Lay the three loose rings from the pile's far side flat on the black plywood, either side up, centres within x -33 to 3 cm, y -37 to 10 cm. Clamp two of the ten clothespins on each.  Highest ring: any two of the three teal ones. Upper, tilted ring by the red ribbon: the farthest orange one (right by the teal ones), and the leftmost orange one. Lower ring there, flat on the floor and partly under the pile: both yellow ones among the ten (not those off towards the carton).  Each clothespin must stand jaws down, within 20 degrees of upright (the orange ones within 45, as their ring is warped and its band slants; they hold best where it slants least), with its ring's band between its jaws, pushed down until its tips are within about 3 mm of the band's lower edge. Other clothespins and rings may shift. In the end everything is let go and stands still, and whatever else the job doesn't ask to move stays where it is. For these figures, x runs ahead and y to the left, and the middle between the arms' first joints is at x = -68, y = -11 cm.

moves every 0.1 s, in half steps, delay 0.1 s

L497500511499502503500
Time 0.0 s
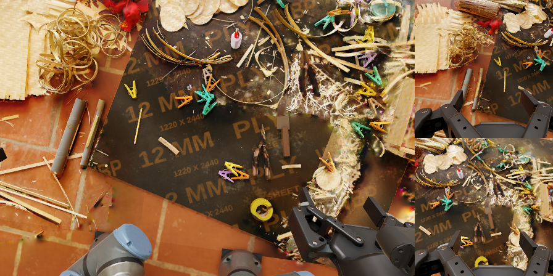C587 R542584231506588547599499488088 L398587249505588547599499490088

L496500524496504505500
L490502556491512512500
L486502581487518517500
L481520610483524522500
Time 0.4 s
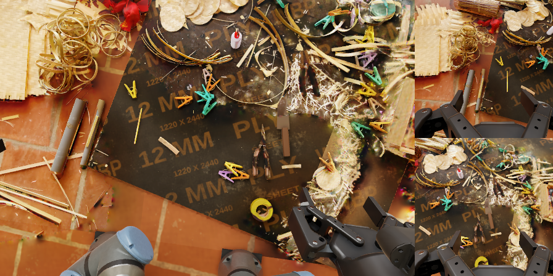C587 R542584231506588547599499488088 L397587257503590543599505484088

L478536621481526526500
L478566629478528525500
L478582629478530525500
L478600629477530524460
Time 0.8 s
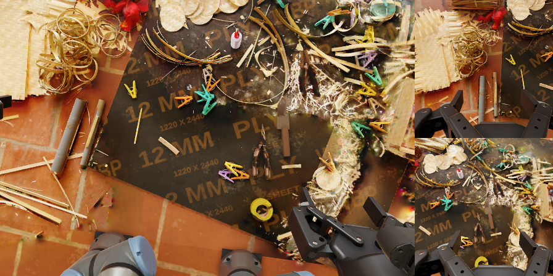C587 R542584231506588547599499488088 L393597279495595531592516466088

L476602630477530524460
L476604630476530522460
L477604631477530519460
L479606630474530518460
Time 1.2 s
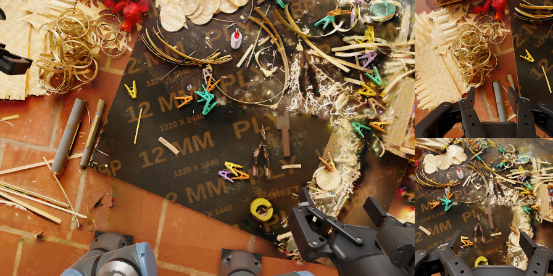C587 R542584231506588547599499488088 L389614300487597520583522448050

L478606629474530518467
L478606629473530517481
L478606629473530517500
L478606629472530515500
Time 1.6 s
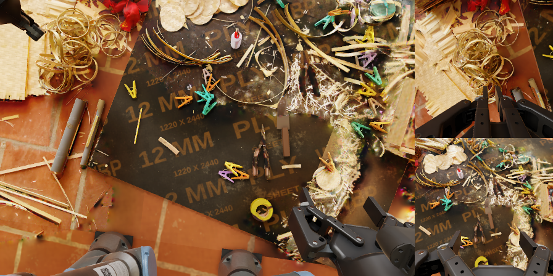C587 R542584231506588547599499488088 L384635326477597505567519428014

L478606629471530513500
L480598616472528512500
L482588605476524510500
L487562571483518506500
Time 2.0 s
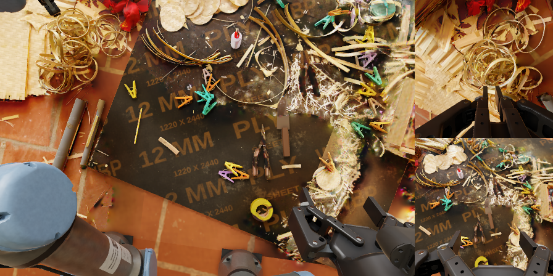C587 R542584231506588547599499488088 L380653348469595493552511415014

L491542550488510503500
L497518518494504501500
L499508510
hold
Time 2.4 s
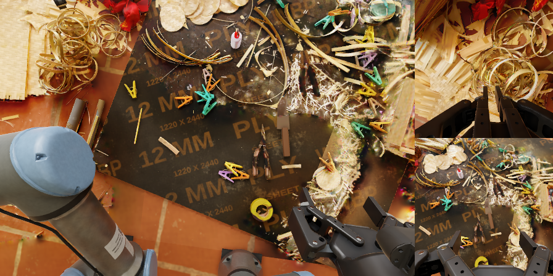C587 R542584231506588547599499488088 L379659354468594489548507412014

hold
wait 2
L497506499501496502500
L493512497504490502500
L488524496508480505500
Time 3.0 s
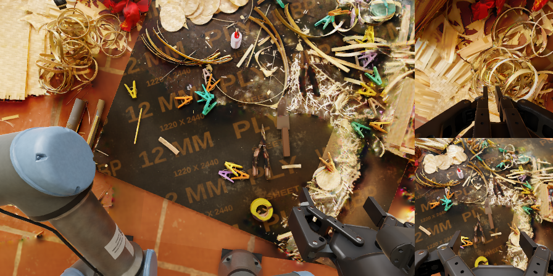C587 R542584231506588547599499488088 L379659354467594490549507413014

L482532494508474505500
L481528495508478505500
L483528496504486502500
L490526495
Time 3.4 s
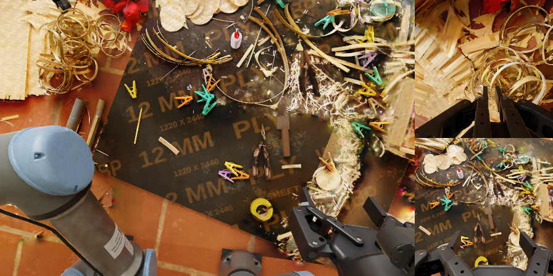C587 R542584231506588547599499488088 L376665353466593489560512421014

L492516498
L493514497
L494506499
L497504499500500500486
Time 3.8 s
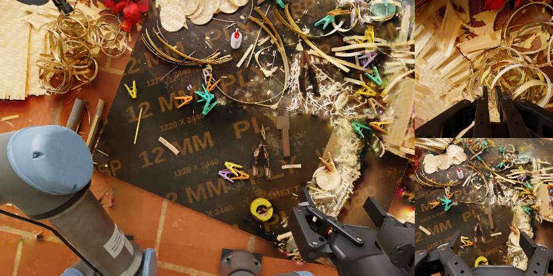C587 R542584231506588547599499488088 L375667353466593489561513422014

L498502501500500500486
L498500501500500500486
hold
hold
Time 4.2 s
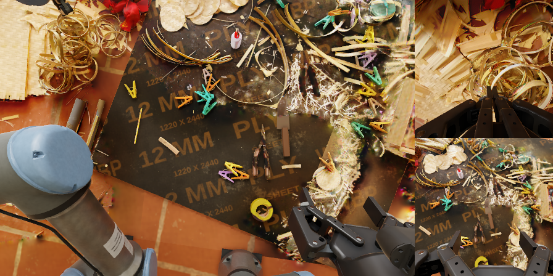C587 R542584231506588547599499488088 L375667353466593489561513422003

hold
L503484501
L506470501
L508452502
L511442503
L515456498
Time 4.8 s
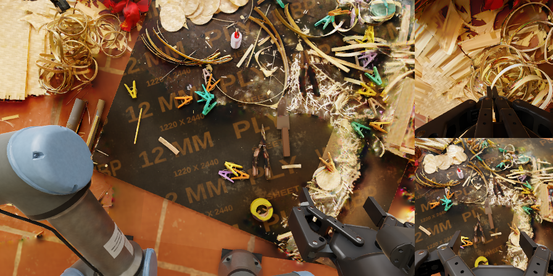C587 R542584231506588547599499488088 L376661353466593488561512421003

L519476493
L543492471503498498498
L564494456506496494498
L598496430506492491498
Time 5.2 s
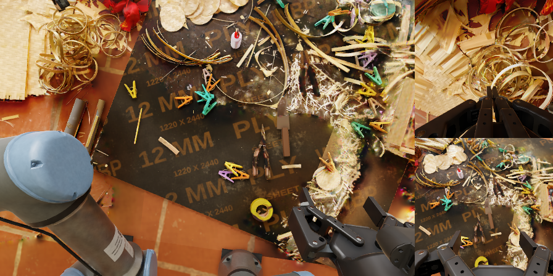C587 R542584231506588547599499488088 L382658348467594489562513422003

L615496420506490491498
L629496409506490491498
L629496409508490490498
L629496409508490490498
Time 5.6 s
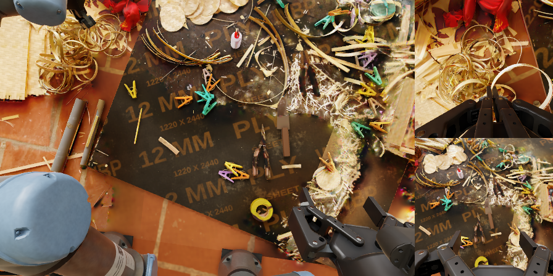C587 R542584231506588547599499488088 L404658333473596491567512427003

L629496409508490490498
L629496409506492491498
L631498408505492490498
L631498408505490490498
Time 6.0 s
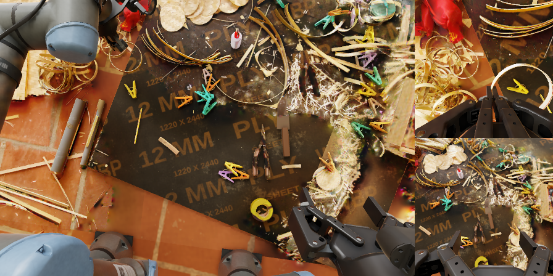C587 R542584231506588547599499488088 L424658319479597493571511431003

L628496407505490490498
L628496407506490491498
L628496407505490490498
L631506408505490490498
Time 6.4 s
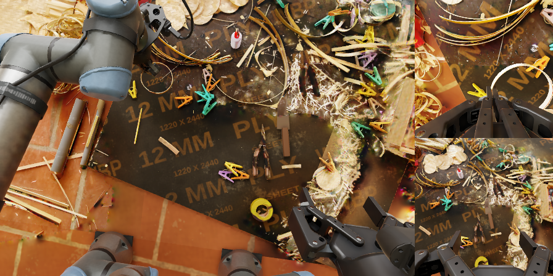C587 R542584231506588547599499488088 L447658302485599495576509436003

L628512407505490490498
L628536407505490490498
L628552407505490490498
L625576409505490490498
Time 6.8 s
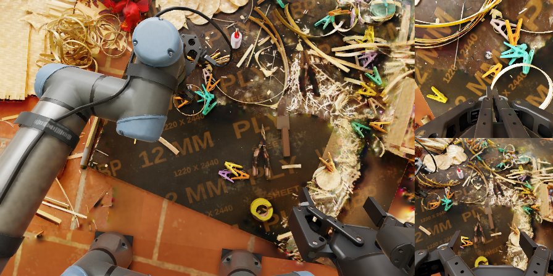C587 R542584231506588547599499488088 L474664283492600498581505442003

L622586411504490491498
L597586429502492492498
L577578446501494494498
L541556470
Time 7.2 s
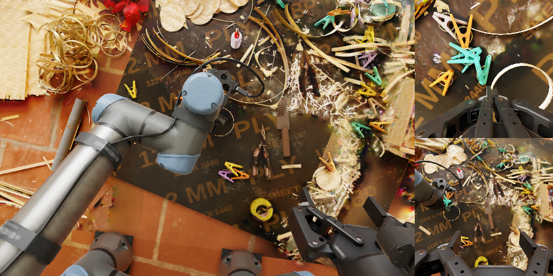C587 R542584231506588547599499488088 L492679270497600500584502446003

L523540484
L504522495
L503516498
L502510499501500497515
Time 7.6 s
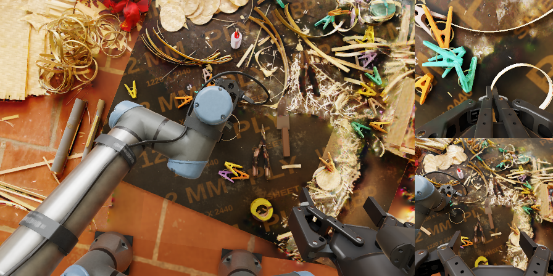C587 R542584231506588547599499488088 L495684268498600500584502446003

L502506499501500497515
L501502497500500500514
hold
hold
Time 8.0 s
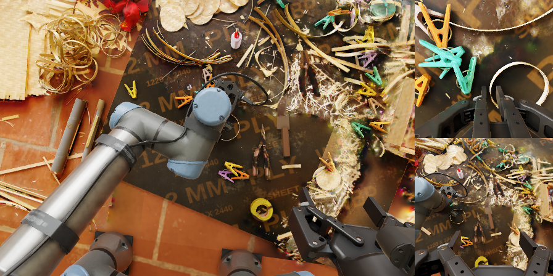C587 R542584231506588547599499488088 L495685267498600500584502446017

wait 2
L499486503
L496472505500498500500
L475452525502490499500
L457442541503482501500
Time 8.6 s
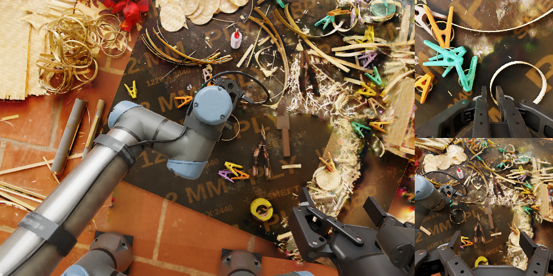C587 R542584231506588547599499488088 L494682268498600500585502447017

L426456571504470500500
L408474587506464501500
L388492604507458500500
L386496605508458502500
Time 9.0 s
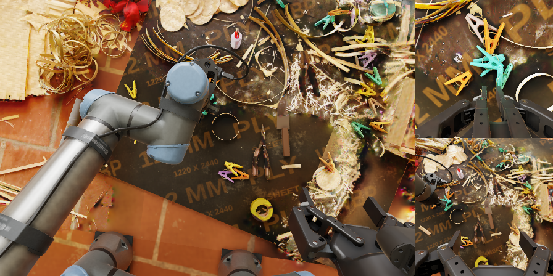C587 R542584231506588547599499488088 L481675281498600503593503464017

L383500607507456500500
L384500606507456500500
L385500608507456500500
L385502608507456500500
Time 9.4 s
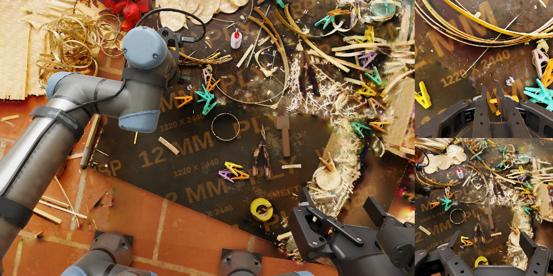C587 R542584231506588547599499488088 L458675302496600507600504494017

L384500609507456500500
L383500607506456499500
L383502604508456498500
L383506604508456498500
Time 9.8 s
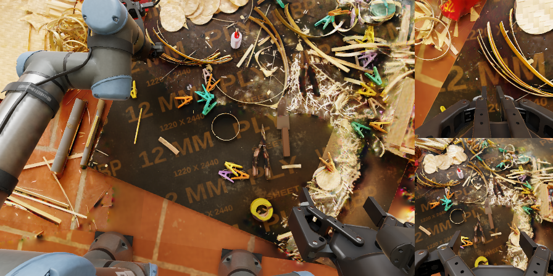C587 R542584231506588547599499488088 L436675322494599510597503522017

L396514594508460498500
L406520588506464499500
L435522559503474498500
L455516542504482500500
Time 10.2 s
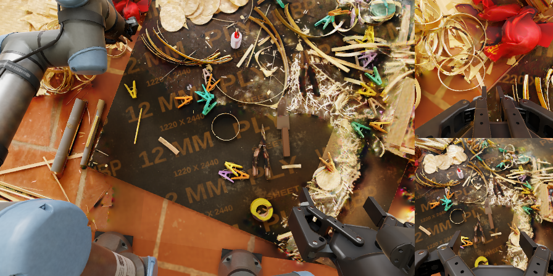C587 R542584231506588547599499488088 L420678338493599513590500544017

L482508516502494499500
L491502508
hold
hold
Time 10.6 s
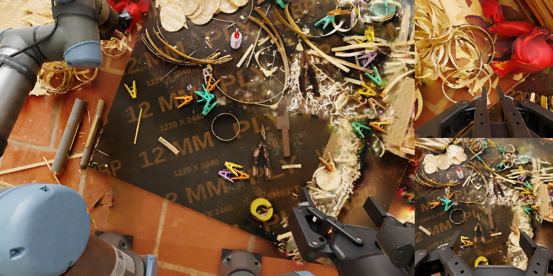C587 R542584231506588547599499488088 L417679340493599514589499546017

hold
L498510501498498501500
L499518503
L498532504497496499500
L500536504
L500534504
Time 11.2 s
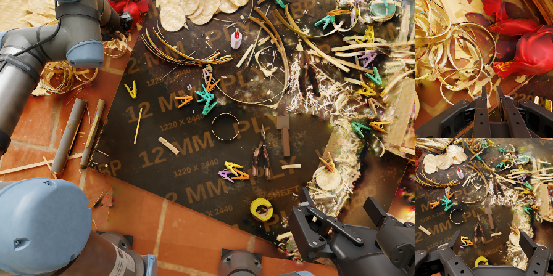C587 R542584231506588547599499488088 L417684340493599512588500548017

L499526506
L498518501
L500512500
L500504500500500500483
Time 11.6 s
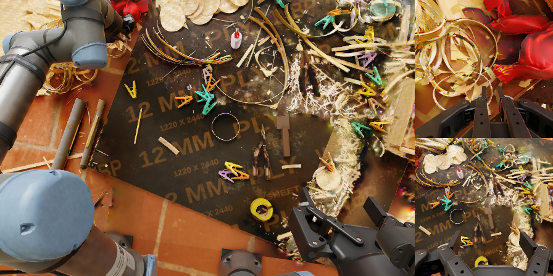C587 R542584231506588547599499488088 L417687341493599512588500548017

L500502500498500501483
L500502500498500501484
hold
hold
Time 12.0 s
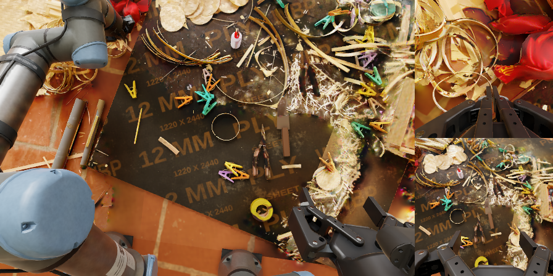C587 R542584231506588547599499488088 L417687341493599512588501548004

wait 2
L504480495501496497496
L507458493501494497496
L528428476502476492496
L545412466503458489496
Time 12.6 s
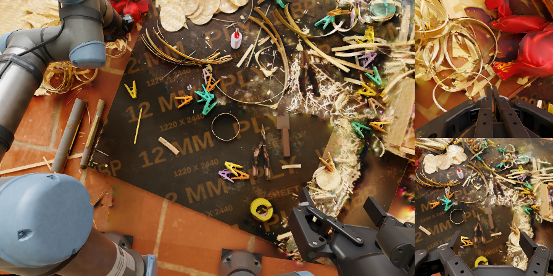C587 R542584231506588547599499488088 L418682339494599511585499552004

L575430442502430480496
L591458430501414476496
L603488420499404472496
L603492420498404473496
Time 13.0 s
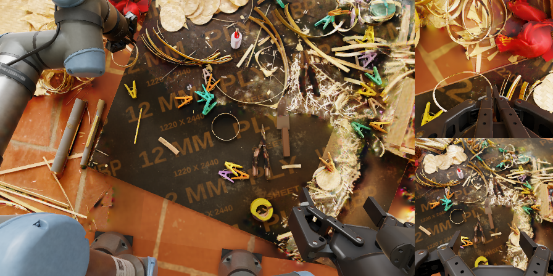C587 R542584231506588547599499488088 L433673328502599511549489587004

L586512433495418477496
L570524445496434482496
L541544470498462489496
L525552483500480496496
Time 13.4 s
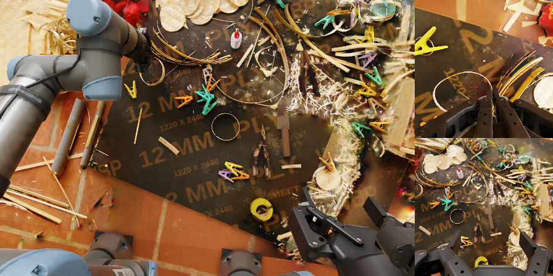C587 R542584231506588547599499488088 L447677317509599511505488599004

L505548497
L503540498
L498524501
L498518501
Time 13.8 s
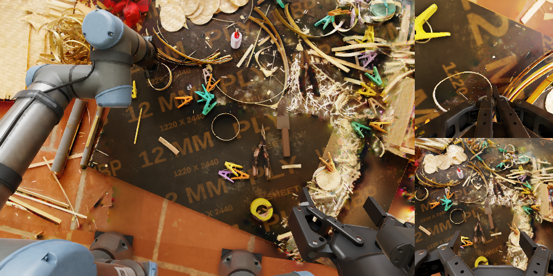C587 R542584231506588547599499488088 L448685316509599512503488599004

L500510500500500500514
L500504500500500500513
L500500500500500500513
hold
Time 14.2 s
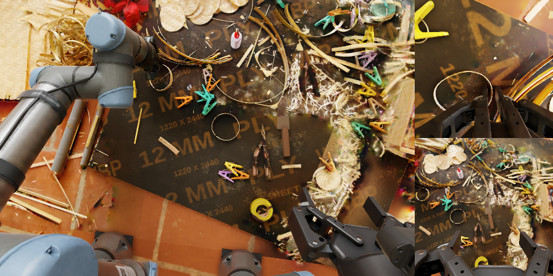C587 R542584231506588547599499488088 L448686316509599512503488599017

hold
hold
L498482501
L497464499
L498430501
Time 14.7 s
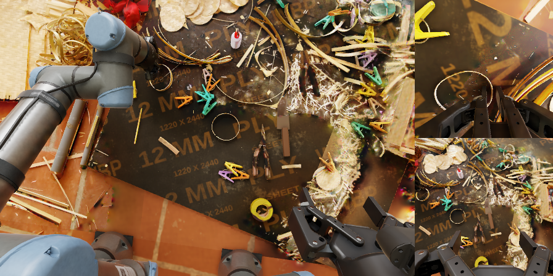C587 R542584231506588547599499488088 L448684316509599511503489599017

L498410501
L494414506502502499500
L488432512500504500500
L470462535499516503500
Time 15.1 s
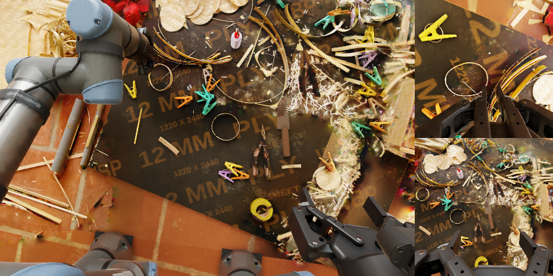C587 R542584231506588547599499488088 L447671316510599511504488599017

L454478554499526506500
L428494582499540510500
L413498596497546511500
L403500609496552512500
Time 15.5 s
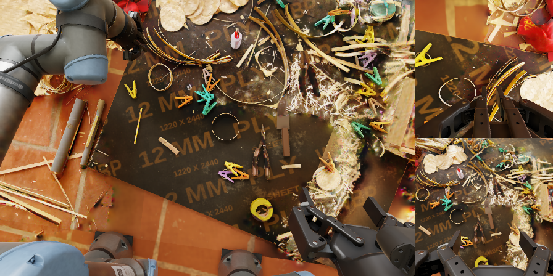C587 R542584231506588547599499488088 L436667329507599508526490596017

L402502607495552510500
L403502606494552509500
L405500605494552509500
L417502591493546507500
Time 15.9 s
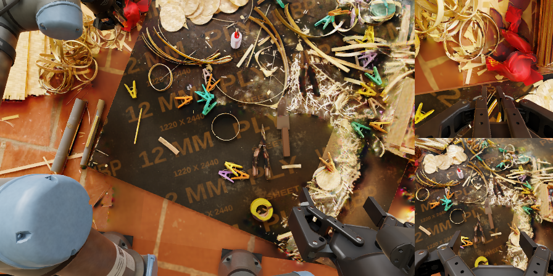C587 R542584231506588547599499488088 L419667349503600503556496583017

L431506575494538506500
L456522546497524502500
L473536528499514503500
L491554508
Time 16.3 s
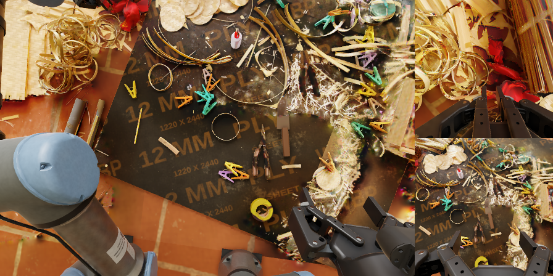C587 R542584231506588547599499488088 L410671359501600500570499571017

L496560505
L500550500
L498534501
L500516500
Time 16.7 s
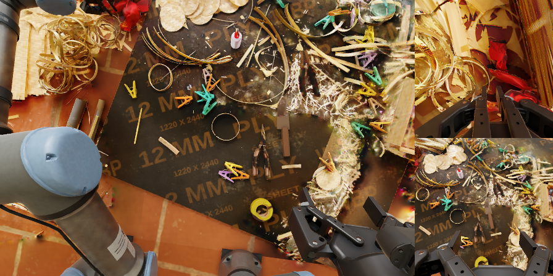C587 R542584231506588547599499488088 L409679360500600500571500571017

L500508500
hold
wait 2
L500510500
L500520500
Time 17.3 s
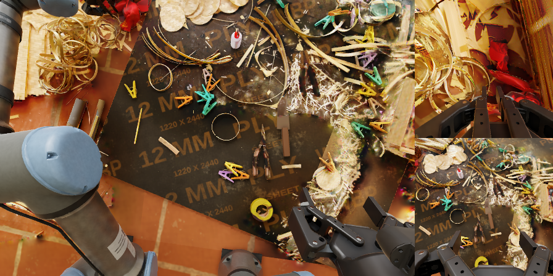C587 R542584231506588547599499488088 L409680360500600500571500571017

L499532498
L499538498
L499536498
L500530500
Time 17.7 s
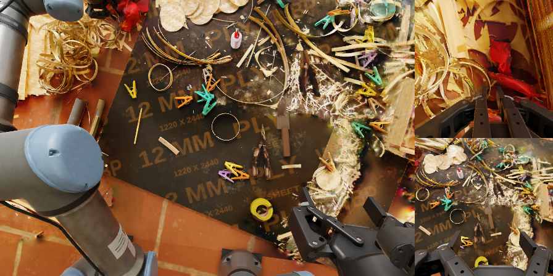C587 R542584231506588547599499488088 L409686360500600500571500571017

L500518500
L500510500
L499504498500500500483
L500502500500500500483
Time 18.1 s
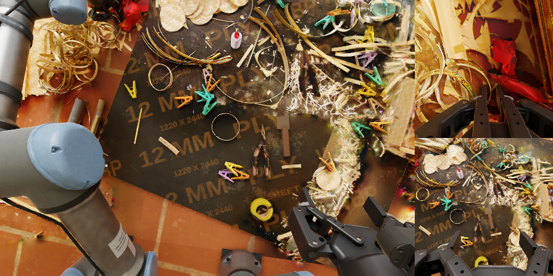C587 R542584231506588547599499488088 L409689360500600500571500571016

L500500500500500500484
hold
hold
hold
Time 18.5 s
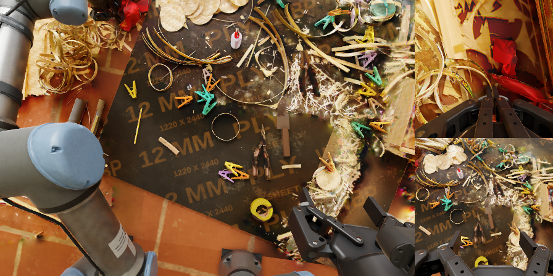C587 R542584231506588547599499488088 L409689360500600500571500571003

L502494503502500496497
L505490509506500491497
L513482518516500483497
L515476524521500477497
L518472526525500475497
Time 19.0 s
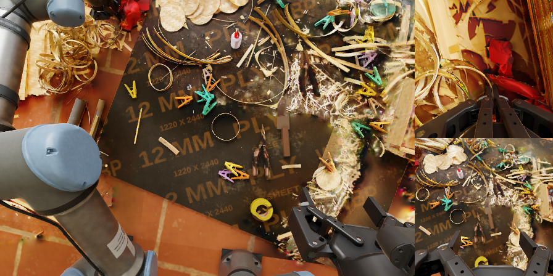C587 R542584231506588547599499488088 L411687361507600506571491570003

L517472527525500473497
L517472527525500475497
L517474527523500476497
L518476529517500482497
